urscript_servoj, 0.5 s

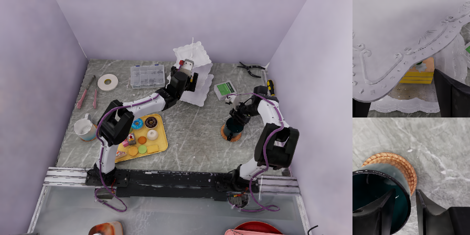R joints -11 93 63 -51 -29 -71, 304 -311 73, 23 45 -86, 89 -46 -1, 31. L joints -42 118 87 13 -23 -7, 484 -50 172, 92 -30 -27, -31 -95 0, 78. Camera -161 -13 972, 46 1 -89, 4 -100 1
servoj([-0.1923, 1.6160, 1.0953, -0.8979, -0.5059, -1.2419]) # right
rq_move(167) # right
servoj([-0.7375, 2.0658, 1.5265, 0.2353, -0.4066, -0.1247]) # left
rq_move(35) # left

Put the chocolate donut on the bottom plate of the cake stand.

servoj([-0.1790, 1.5915, 1.2780, -1.0826, -0.4917, -1.1534]) # right
servoj([-0.7569, 1.9500, 1.4855, 0.1423, -0.4331, -0.1347]) # left
rq_move(34) # left
